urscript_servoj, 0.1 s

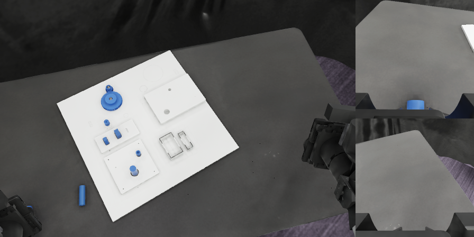R joints -23 64 45 -22 2 1, 286 -377 130, 69 -33 -65, -43 -90 1, 37. L joints 12 78 33 8 0 0, 341 322 49, 78 16 -61, 21 -98 0, 44. Camera 159 -2 780, 40 -13 -91, -29 -96 1
servoj([-0.4048, 1.1105, 0.7941, -0.3825, 0.0322, 0.0201]) # right
rq_move(126) # right
servoj([0.2073, 1.3689, 0.5797, 0.1354, -0.0005, 0.0008]) # left
rq_move(102) # left

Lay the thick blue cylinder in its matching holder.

servoj([0.2150, 1.4082, 0.5469, 0.1760, 0.0103, -0.0001]) # left
rq_move(99) # left
